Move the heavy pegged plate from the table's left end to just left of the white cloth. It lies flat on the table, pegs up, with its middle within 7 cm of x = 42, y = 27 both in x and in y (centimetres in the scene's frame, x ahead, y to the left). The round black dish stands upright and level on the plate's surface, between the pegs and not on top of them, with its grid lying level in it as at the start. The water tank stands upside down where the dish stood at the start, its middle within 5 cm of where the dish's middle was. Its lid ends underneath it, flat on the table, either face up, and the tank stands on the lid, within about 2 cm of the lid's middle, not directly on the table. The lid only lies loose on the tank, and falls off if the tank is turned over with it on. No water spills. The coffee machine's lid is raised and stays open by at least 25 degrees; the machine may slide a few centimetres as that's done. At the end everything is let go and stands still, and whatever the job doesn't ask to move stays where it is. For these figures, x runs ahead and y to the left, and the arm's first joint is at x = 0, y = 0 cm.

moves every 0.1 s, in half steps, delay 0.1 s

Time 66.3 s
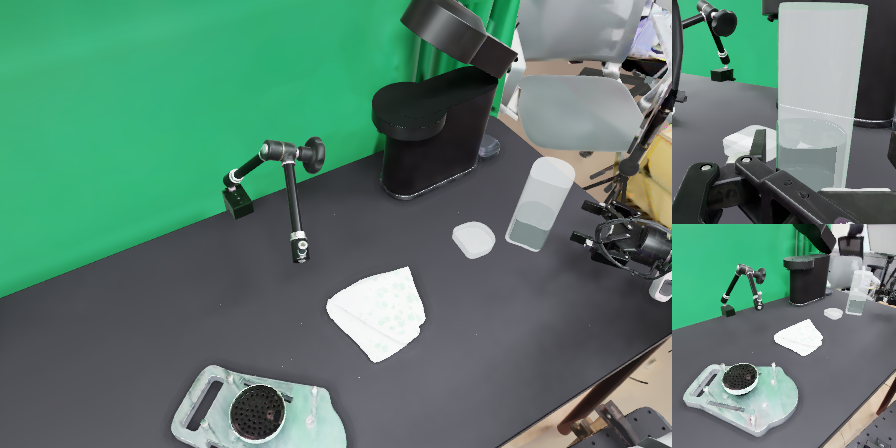C549 R617691420413499549549500587084e624604323

hold
hold
hold
hold
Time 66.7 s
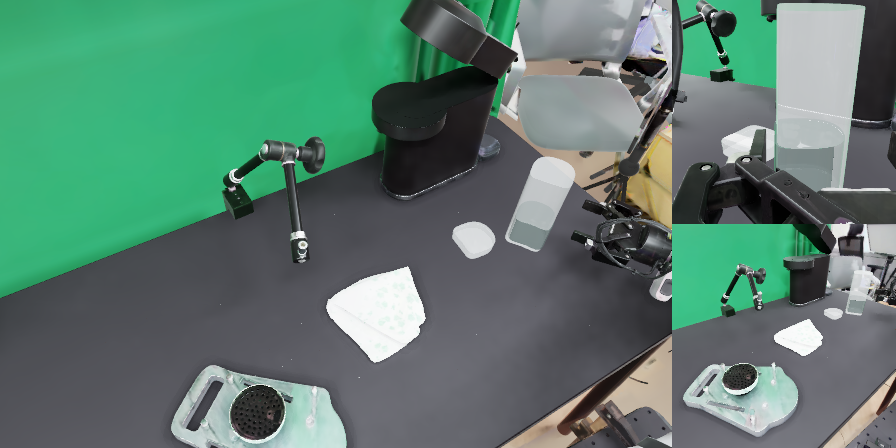C549 R617691421413499549549500587084e624605323

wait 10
R473508512
R452516525
R446520528
R442520535
R449516536
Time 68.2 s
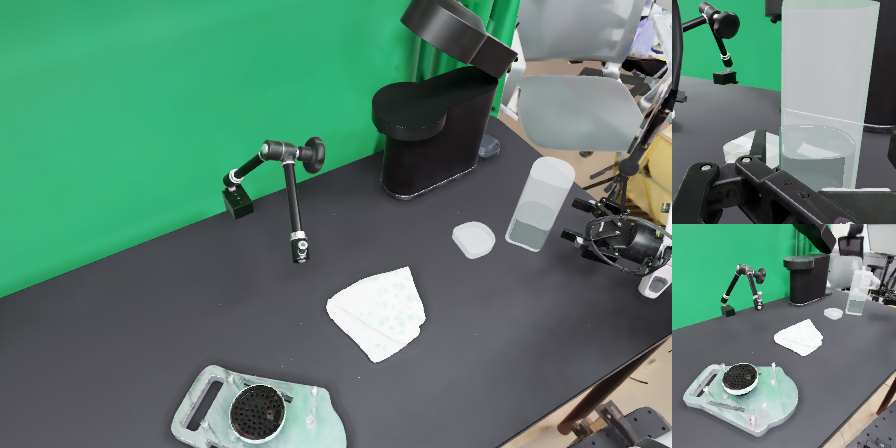C549 R611691423412498547547501588084e622605324

R457514533
R467510529500504497500
R476510524500506497500
R481508521500506497500
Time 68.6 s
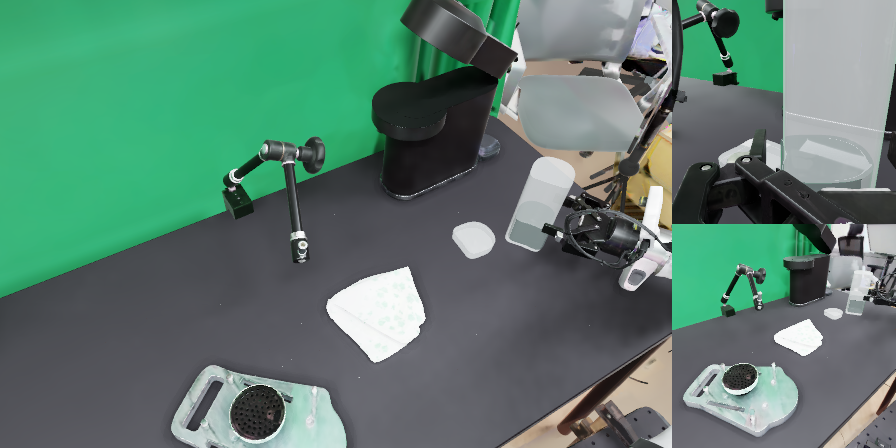C549 R604692427411498546546501589084e620605327

R484508518500506497500
R486508517501506496500
R486506517501506496500
R484506518501504496500
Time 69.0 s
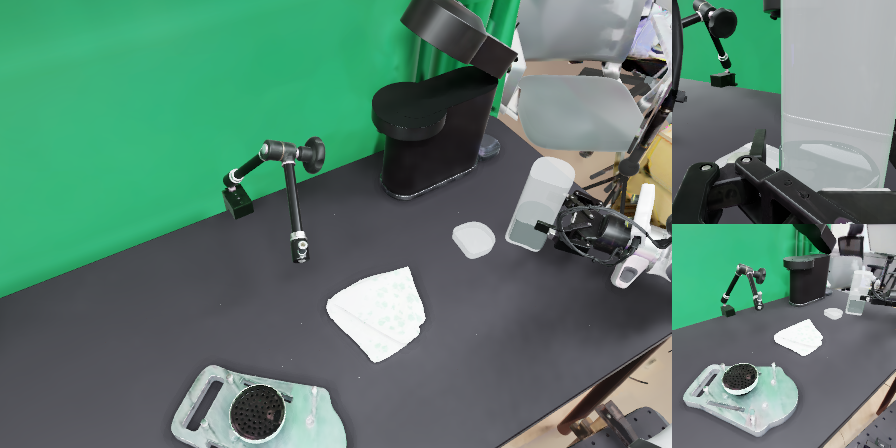C549 R601692428412498547547502588084e619605327

R487506515501504496500
R490506513501504496500
R493506510501504496500
R497506508501504496500
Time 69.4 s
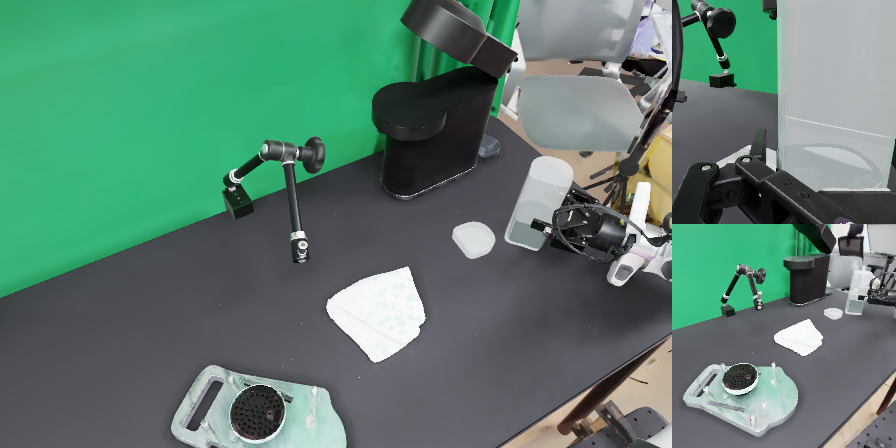C549 R600692429412498547547502588084e618605328

R497508508501504496500
R497508508501504496500
R497506506501504496500
R499504504
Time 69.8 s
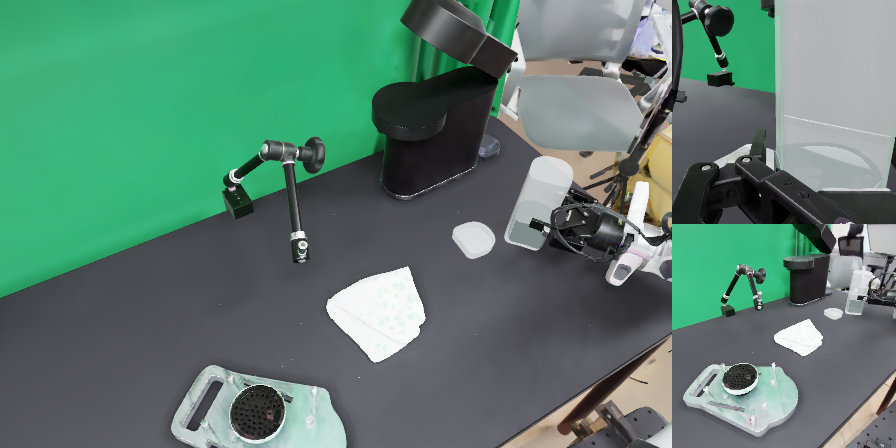C549 R599693430412499548548501588084e618605328

hold
R504498499
R504498499
R504500499
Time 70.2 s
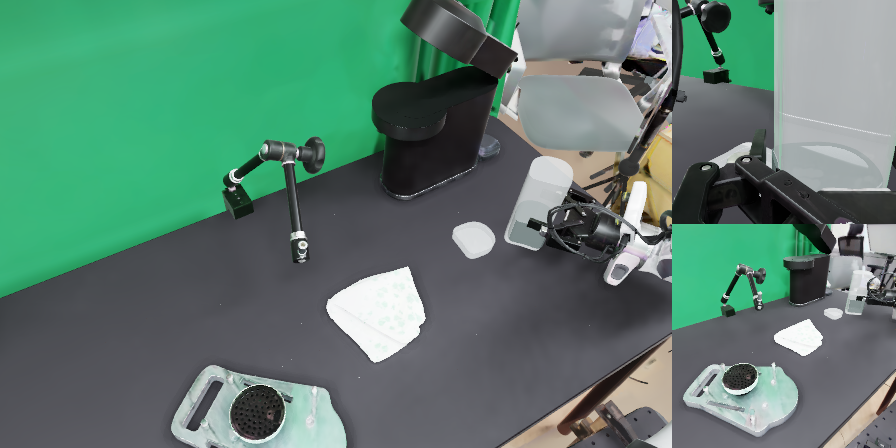C549 R599693431413499548548500587084e617604328

R504500499
hold
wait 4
R500500500499500501460
R500500500499500501460
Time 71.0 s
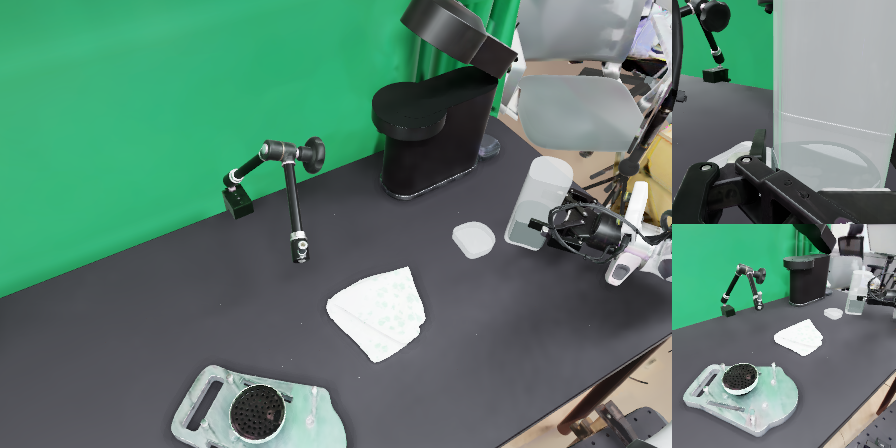C549 R600693430413500549549500587083e617604328

R500500500499500501460
R499500499499500501460
R499500499500500500460
R499500499500500500460
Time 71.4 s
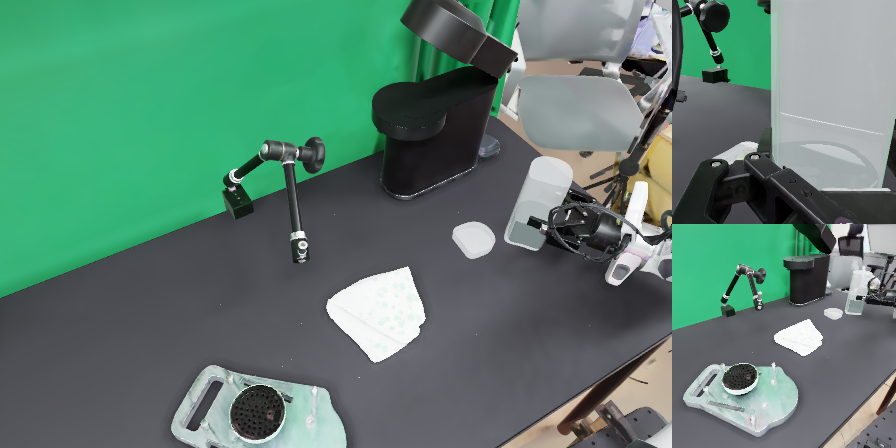C549 R600693431413500549549500587077e617604328

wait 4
R499490499
R499480499
R494444497510498496490
R490410498520498489490
R484386498536496482490
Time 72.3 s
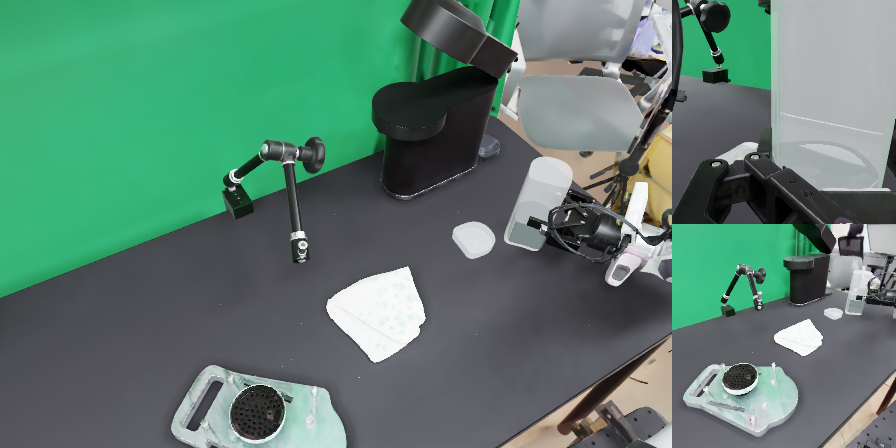C549 R599692430413500549549499587077e617602328

R479370498544496476490
R472382497551494475490
R469400494554494475490
R468428493555494477490
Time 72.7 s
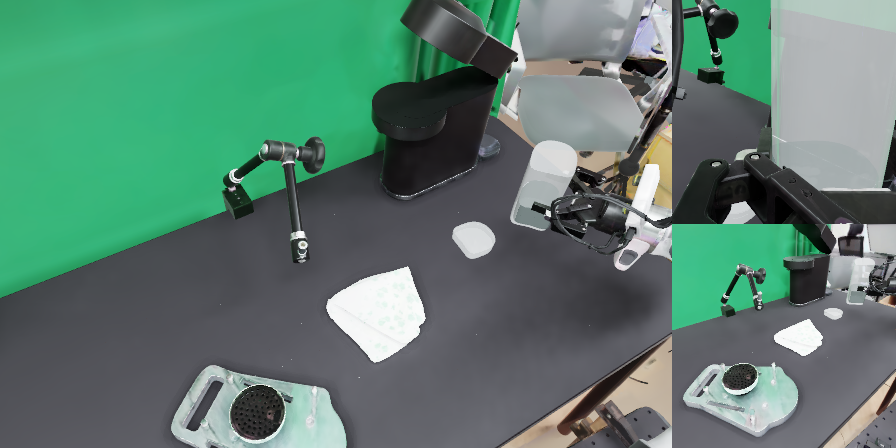C549 R598679430412500548547476585077e615593326

R469450491555496477490
R473464493557496478490
R476468495557496478490
R477466497558496479490
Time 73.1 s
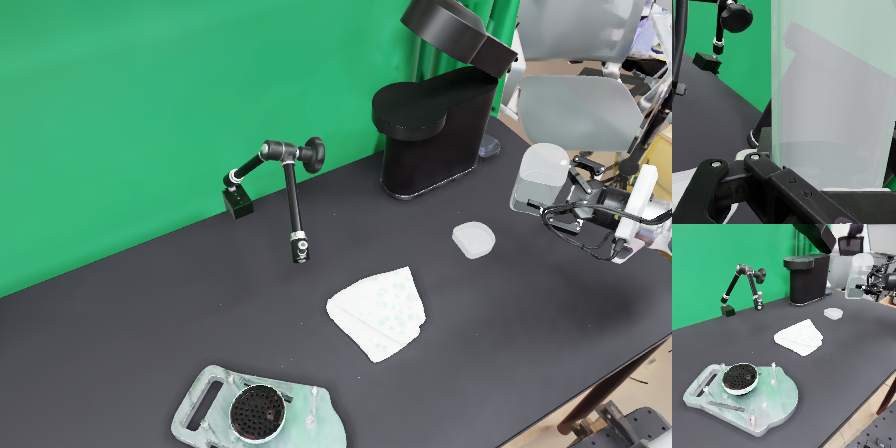C549 R594675429412499547541450576077e613588325

R479462501558496479490
R479460501560494481490
R479458501560494481490
R480458500560494481490
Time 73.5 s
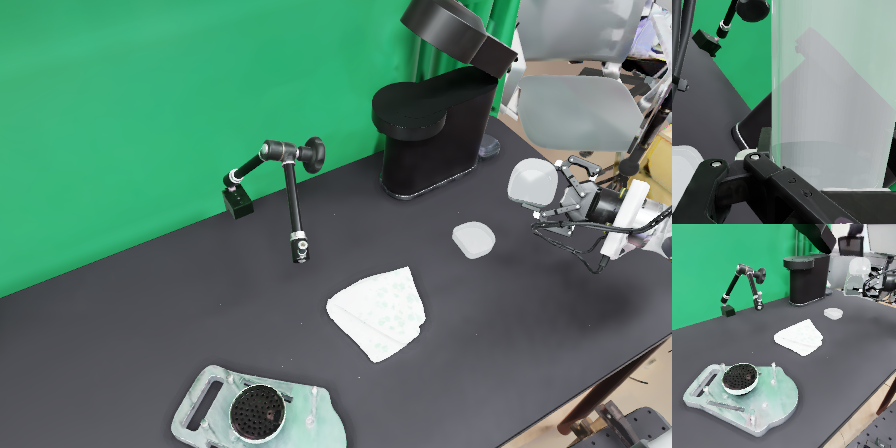C549 R591675429411498546532427560077e613588325

R480460500560494481490
R479462498560494481490
R479464498560494481490
R477464497560492481490
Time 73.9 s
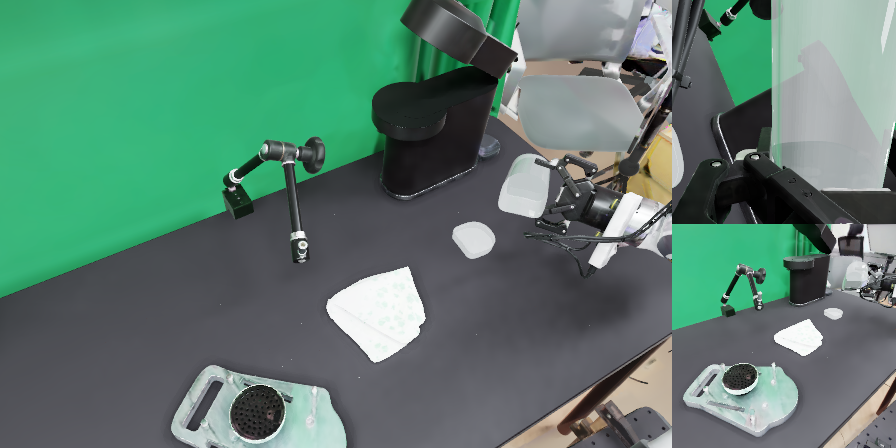C549 R589673428410496544523411539077e613588325

R477464497561492479490
R477466497561492479490
R479468496561490479490
R477468494560490478490
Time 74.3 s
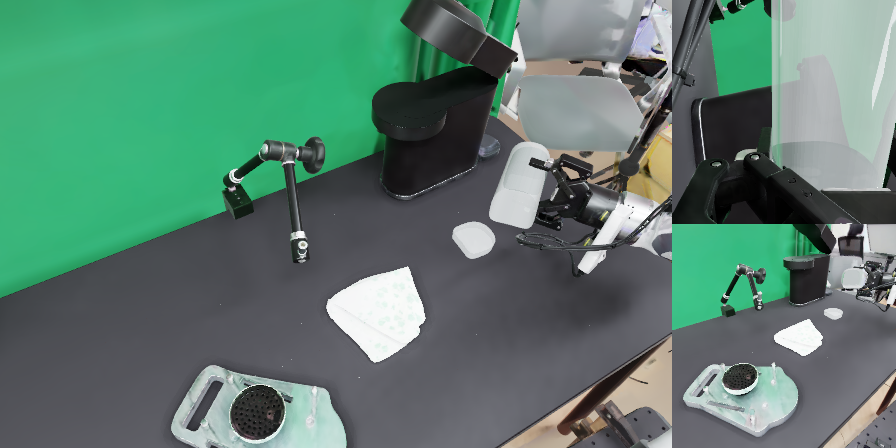C549 R586672428410495542512402513077e613588325

R479468496560490478490
R479468498560490478490
R479466498561490479490
R479464498561490479490
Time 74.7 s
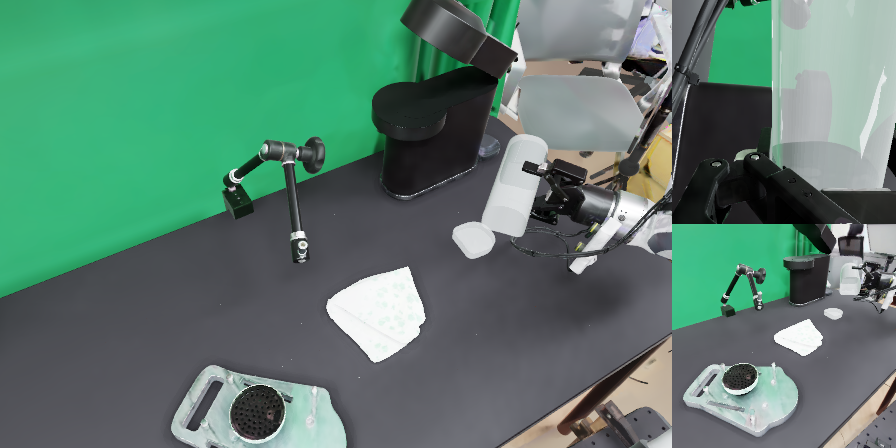C549 R583671427408495540500401487077e612588325

R479464498561490477490
R482464498561490477490
R482464498561490477490
R482464498561490477490
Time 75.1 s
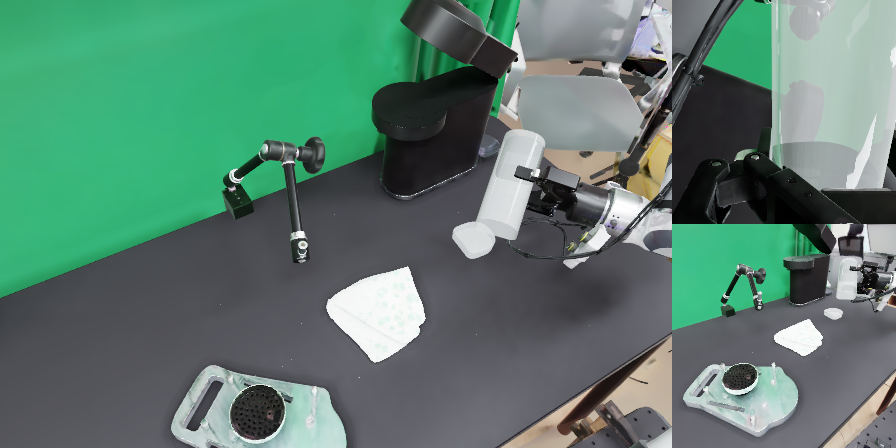C549 R581671427407495537490408461077e612588326

R480464500561490477490
R480464500561492477490
R480466500561492477490
R480466500561492477490
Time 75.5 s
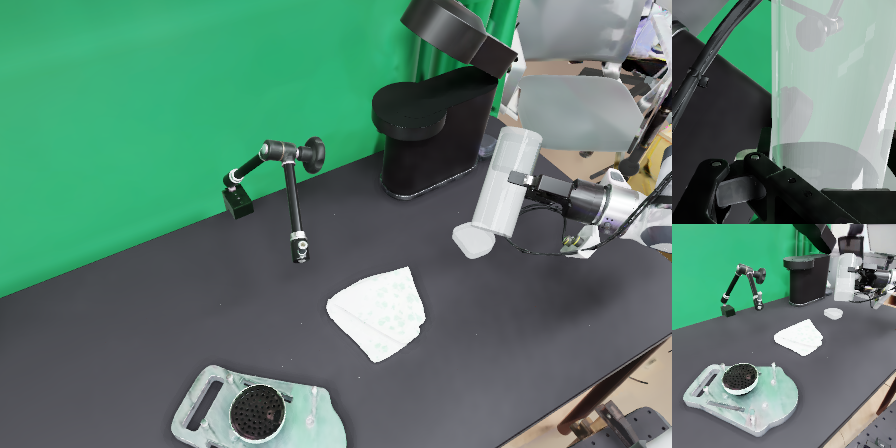C549 R578670426406496534481424438077e611587326

R480468500560492475490
R479468498560492475490
R479470498560492475490
R479472498561494474490
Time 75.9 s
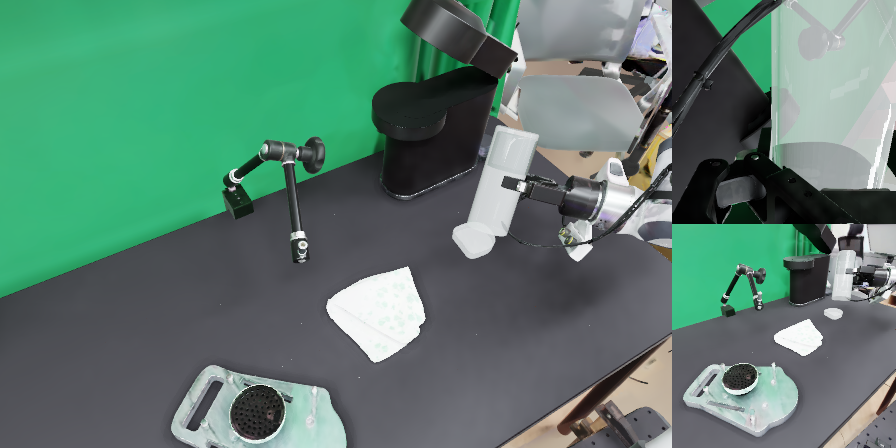C549 R575668426405497532475446420077e610586326

R479476498561494474490
R479492498560494475490
R479508496561494477490
R482528498554494481490
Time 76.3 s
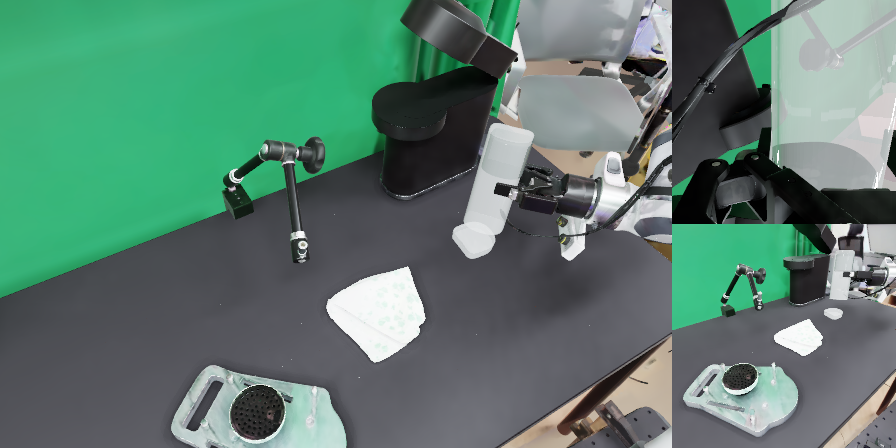C549 R573669425405499531471473408077e609585326

R486538500544494485490
R490542504534494489490
R493536507527494493490
R496528510521494496490
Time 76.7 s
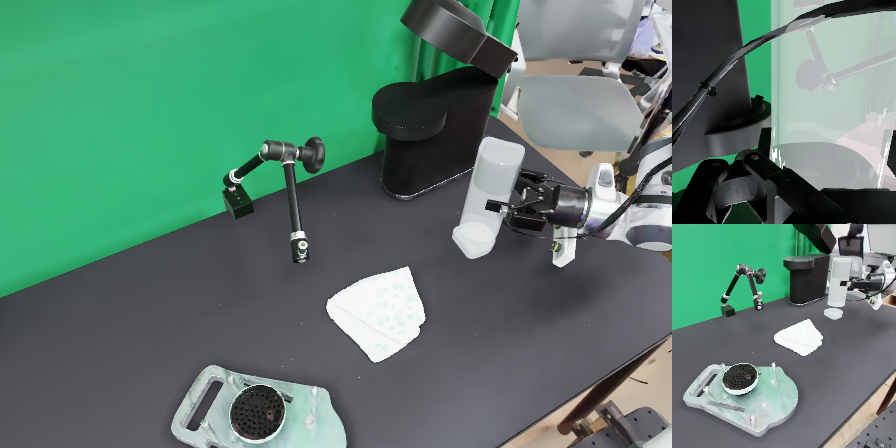C549 R570675423405501530470492405077e608587327

R498520516516492499490
R501514518513492499490
R503510520511492497490
R503508520510494499490
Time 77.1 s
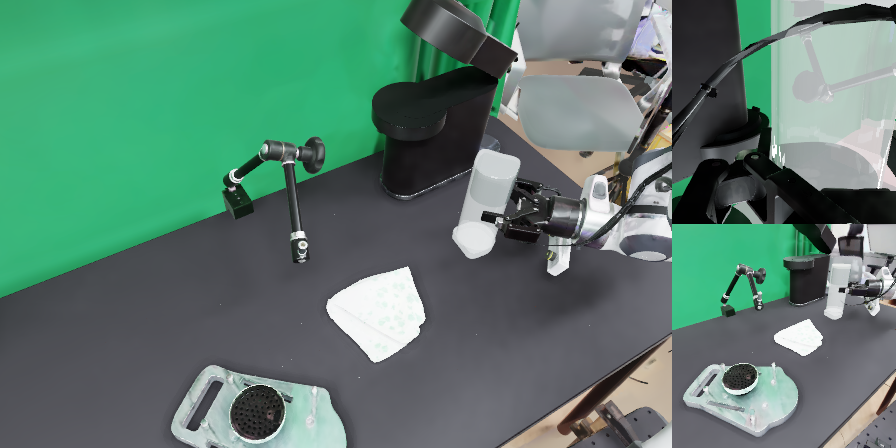C549 R570681422405501530470495405077e609590328

R503508520510494499490
R503508520510494499490
R503504520510494499490
R501498518510494499490
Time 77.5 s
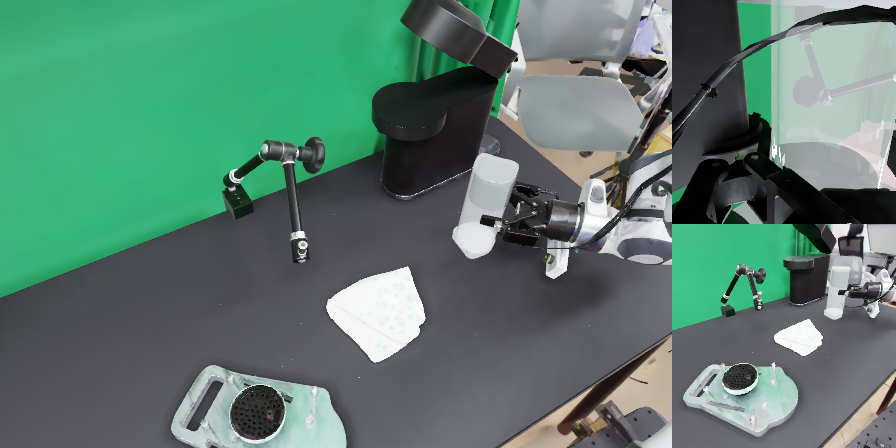C549 R570683422405501530470495405077e609592329

R501494518510494499490
R501490518510494499490
R501488518510494499490
R501488518510494499490
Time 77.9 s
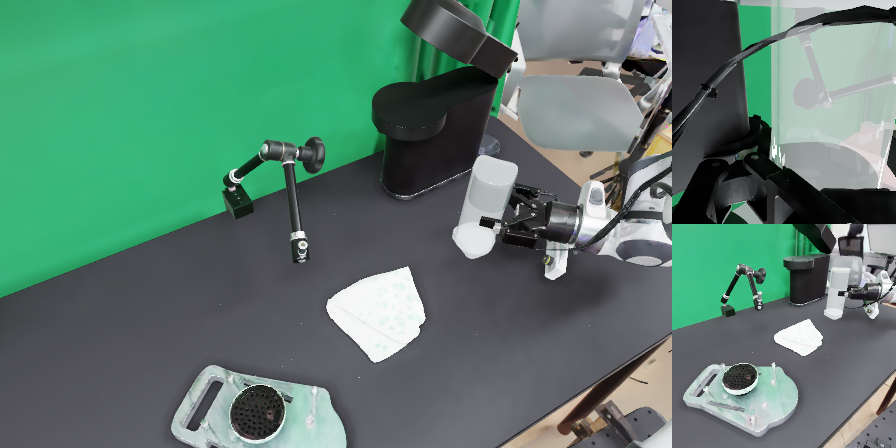C549 R570684422405501530470495405077e610593329

R503488517510494499490
R503490514508494500490
R503492509504496501490
R503494503
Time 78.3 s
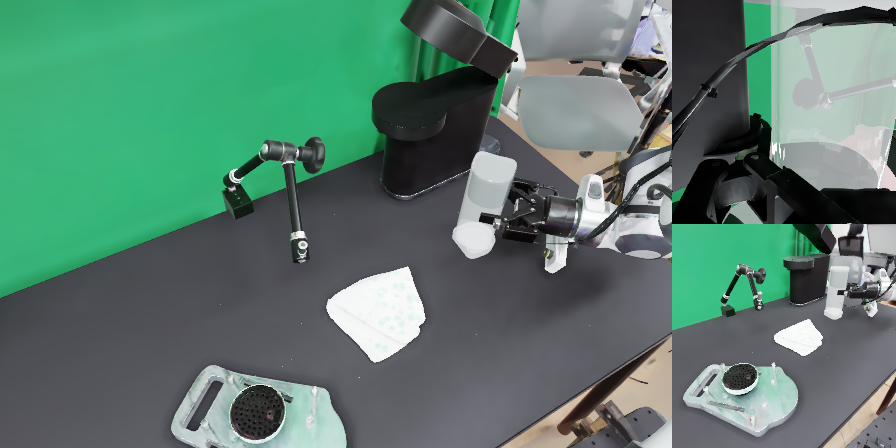C549 R570683425404502528472499404077e610594330

R501496499
R501498496
R501498496
R503498497
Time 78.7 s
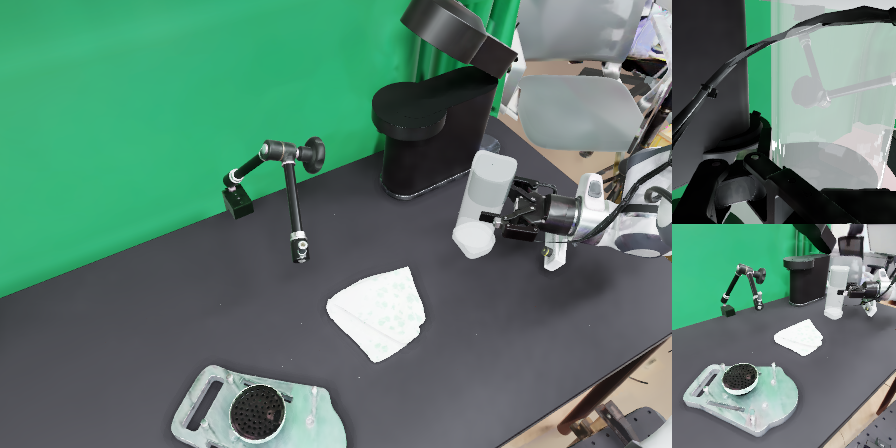C549 R570683425404500527473500404077e610596330

R503496497
R503496497
R504504499
R506510500
R506514500
R504516501
R501514501
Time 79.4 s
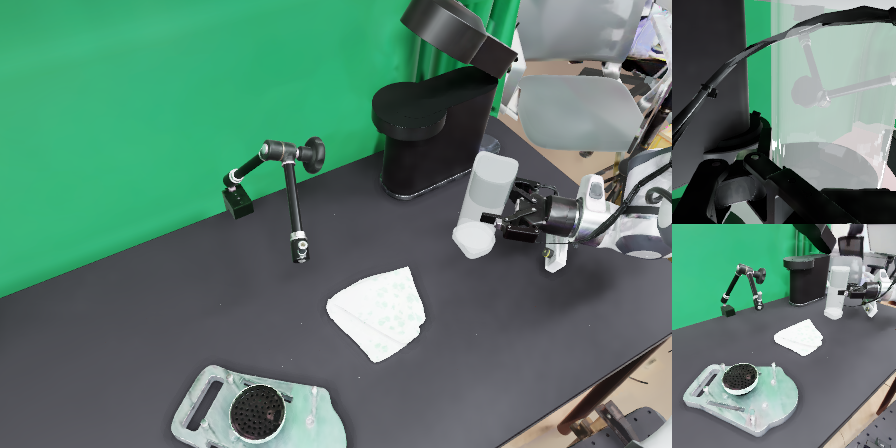C549 R570684425404500527473500404077e610596330

R500512503
R500508503500500500514
R500506503500500500508
R500504503501500499508
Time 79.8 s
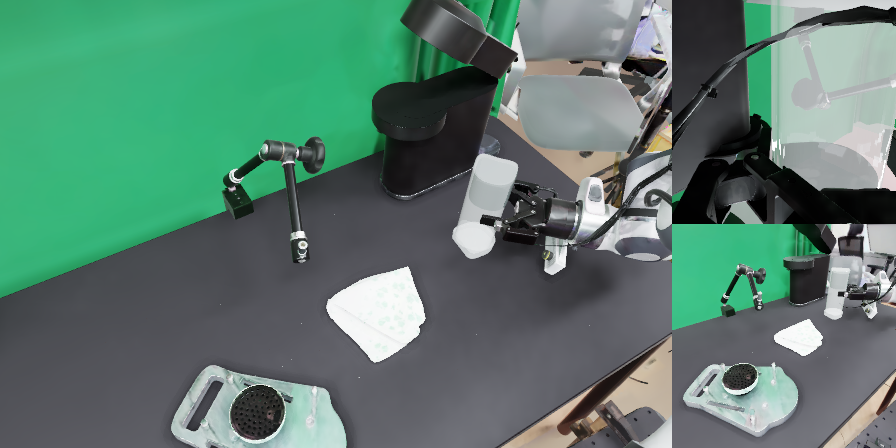C549 R571685425404500527473499404077e610597330

R501508504
R500516503
R500518500
R500518500
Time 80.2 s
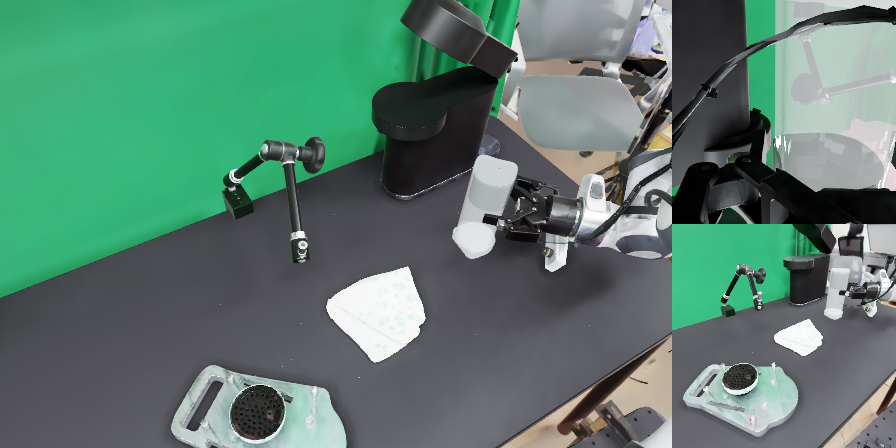C549 R571683425404499527473500404085e611597330

R500516500
R500512500
R497508500
R497504500
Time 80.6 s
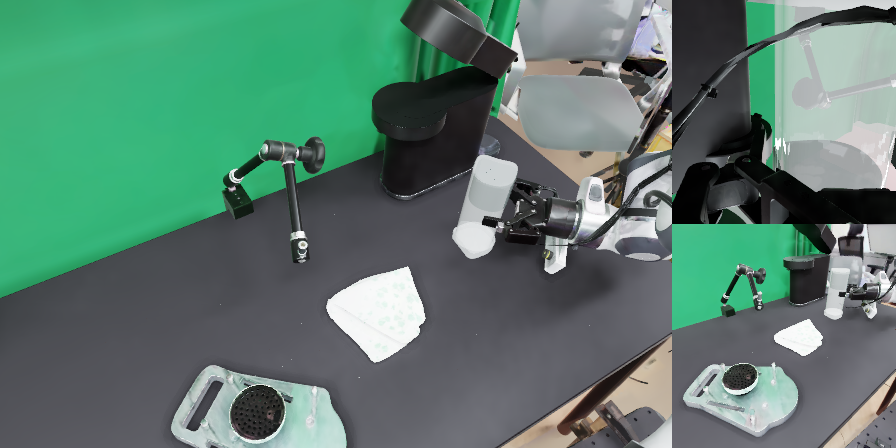C549 R571685425404500527473500404085e611598330

R511502492
R527500485
R548500478
R568496472
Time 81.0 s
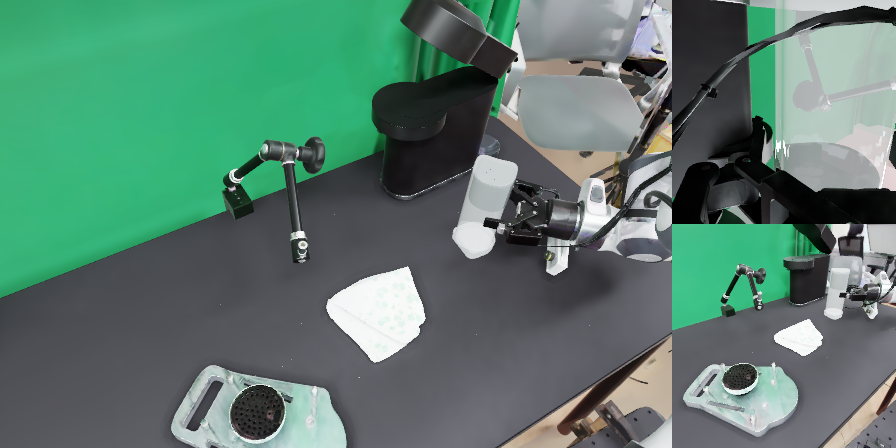C549 R572686425404501528472499404085e611598330

R581484471
R584474471
R570472477
R568450478
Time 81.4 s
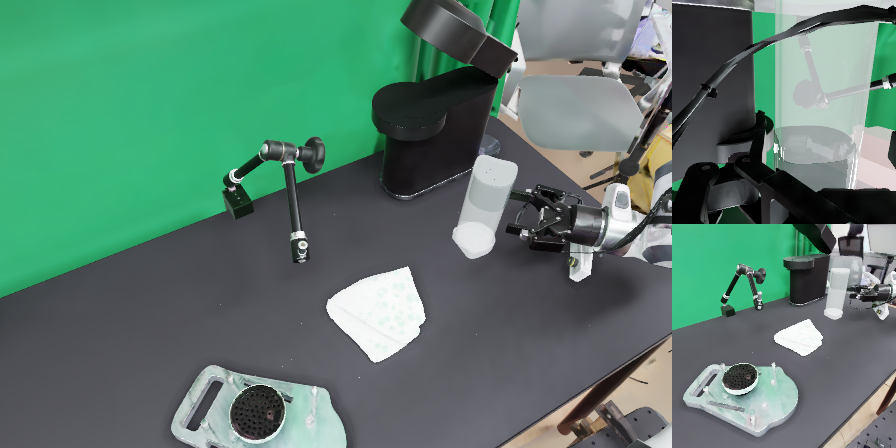C549 R584686421404502529471500404085e615598328

R567428477
R550436482
R531448486
R511466489
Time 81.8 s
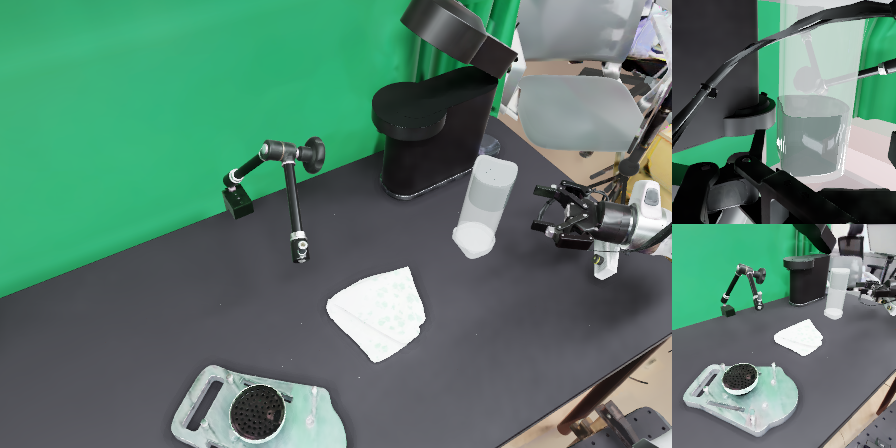C549 R593680419404501529471501404085e618597325

R499478490
R496484490
R496484490
R497486491
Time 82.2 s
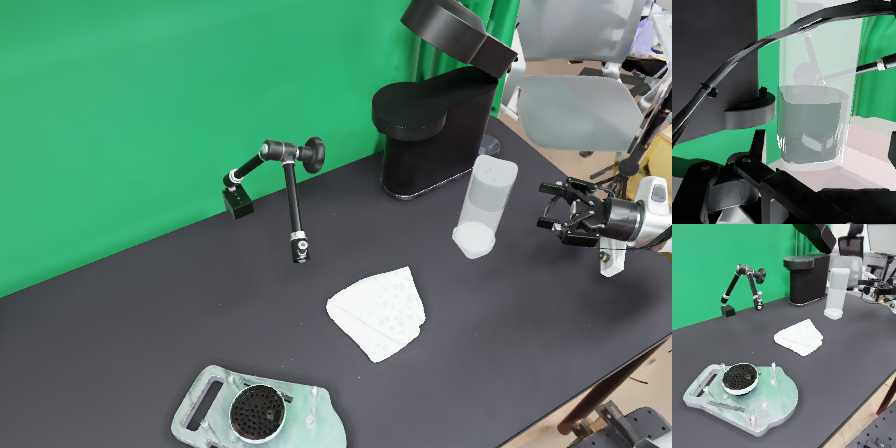C549 R594679419404501529471501404085e618596325

R499488496
R500492497
R500496497
hold
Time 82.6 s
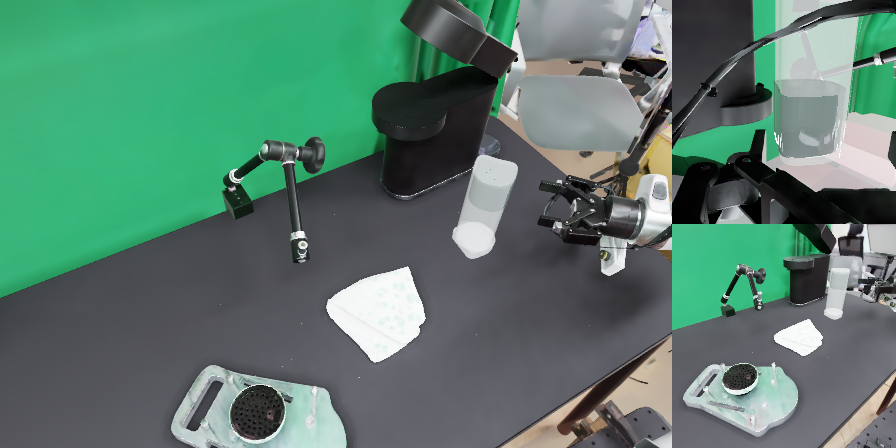C549 R593677418404500527473500404085e618595325

hold
R499502496
hold
hold
hold
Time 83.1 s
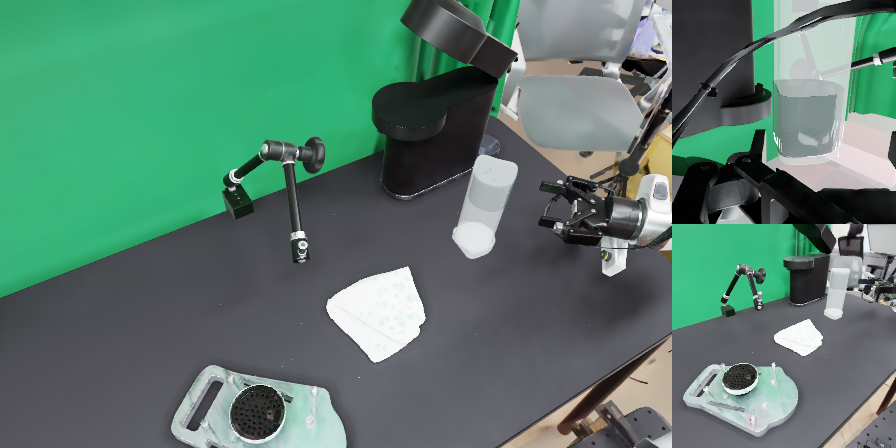C549 R594677418404500527473500404085e618595324

hold
hold
hold
hold
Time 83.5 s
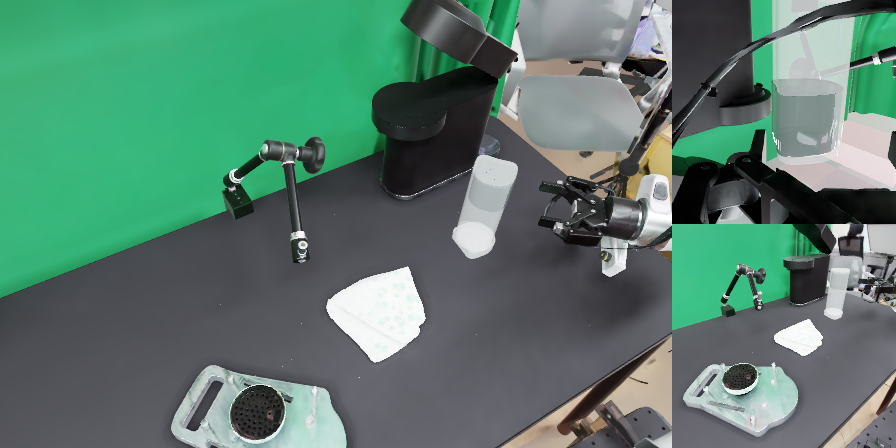C549 R593677418404500527473499404085e618595324

hold
hold
hold
hold
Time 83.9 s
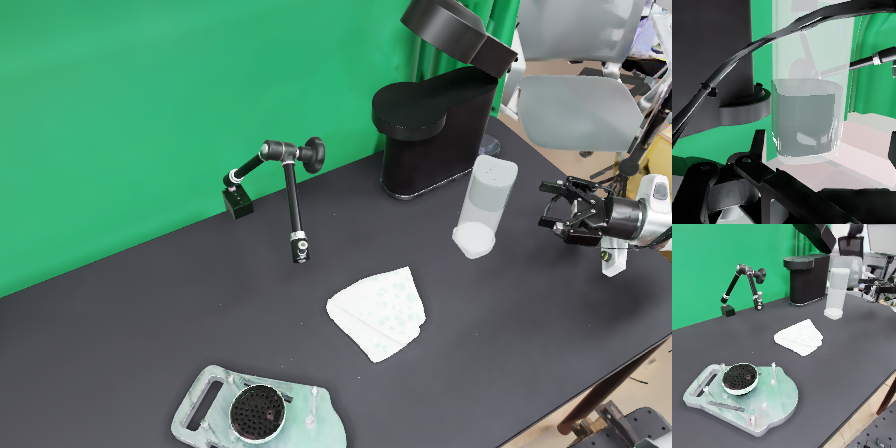C549 R593677418404500527473499404085e618594324

hold
hold
hold
hold
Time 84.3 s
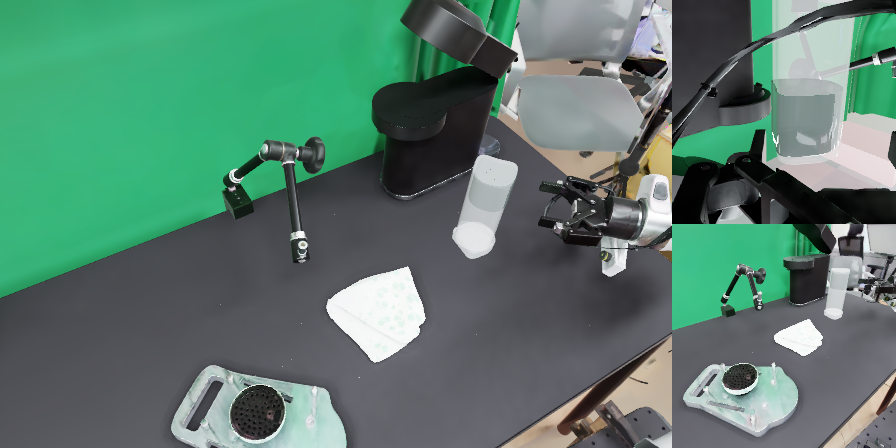C549 R593677418404500527473500404085e618594324

hold
hold
hold
hold
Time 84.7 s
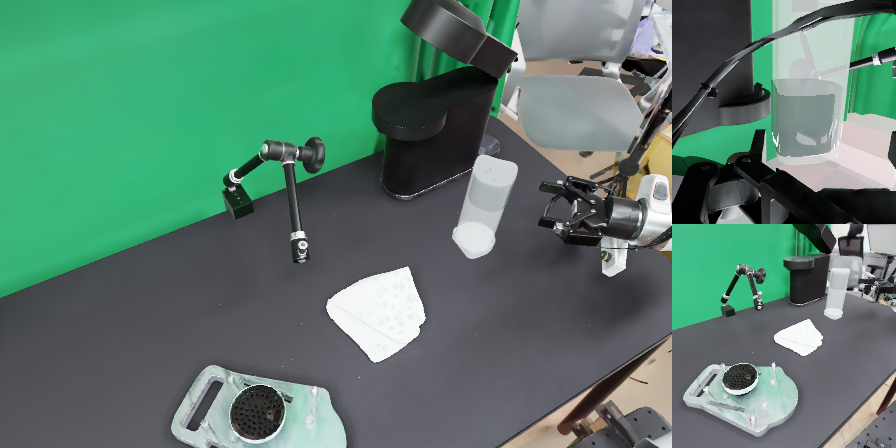C549 R593677418404500527473500404085e618594324

done
